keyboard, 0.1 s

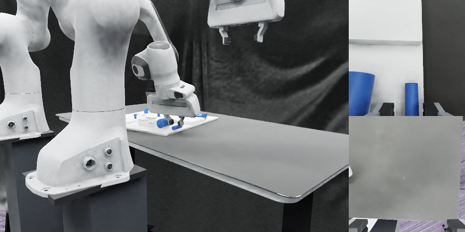R 172 -64 750, 0 100 0, 70 0 -71, 78. L 5 204 1008, 19 94 28, 83 0 -55, 28. Camera 235, 0 18 98, 100 0 0

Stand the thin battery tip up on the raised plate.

L> f1 z2
